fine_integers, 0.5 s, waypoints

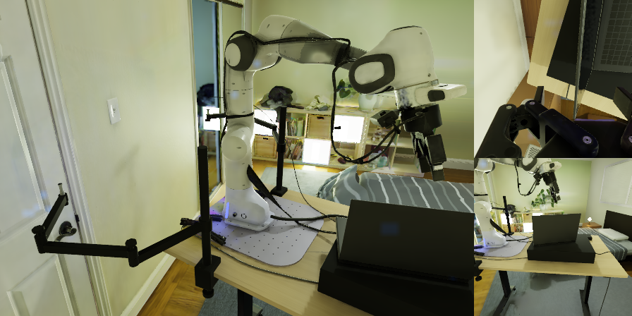R 631 -154 398, 35 -12 -93, -25 94 -22, 84. Camera 590 -939 708, -50 78 -38, 84 54 0
63103,-15391,39768,-4142,27610,-2432,8380

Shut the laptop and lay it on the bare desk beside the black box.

63117,-16841,38263,-4919,27048,-2658,8380
